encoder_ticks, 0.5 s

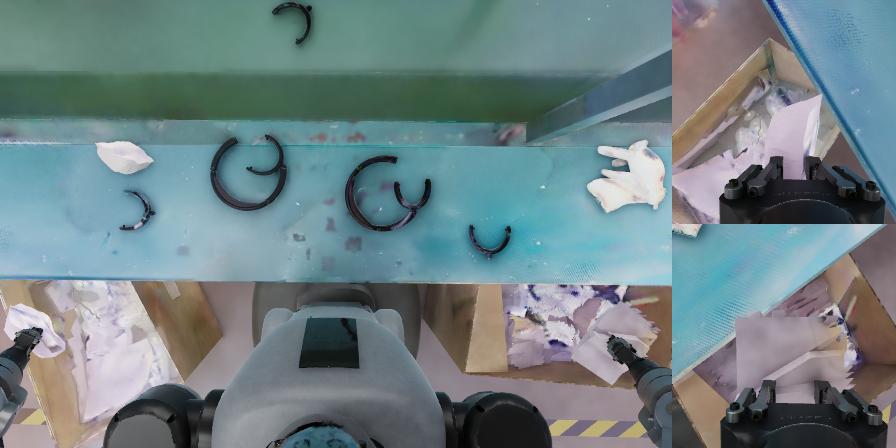R joints -171 60 100 125 101 -41 14, 5 -573 102, 11 -17 -98, -63 -77 6, 37. L joints 157 -64 -101 -124 -125 40 -41, 16 601 102, 11 25 -96, 87 -49 -3, 23. Camera 286 -14 1066, -4 1 -100, 0 -100 -1
99,2728,3183,3469,3201,1581,2207,37,3832,1325,896,632,631,2503,1580,23

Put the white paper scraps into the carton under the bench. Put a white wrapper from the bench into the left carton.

160,2701,3057,3365,3064,1641,2135,0,3847,1377,1014,755,767,2439,1748,0
